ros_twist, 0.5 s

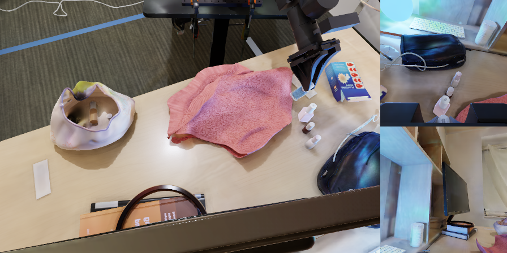R 498 187 92, 85 31 -43, 42 -89 17, 15. Camera 892 -129 622, -46 0 -89, 0 100 0

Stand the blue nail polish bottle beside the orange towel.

twist: {linear: {x: -0.013, y: 0.016, z: -0.128}, angular: {x: 0.27, y: -0.12, z: -0.03}}
gripper: {position: 0.000}
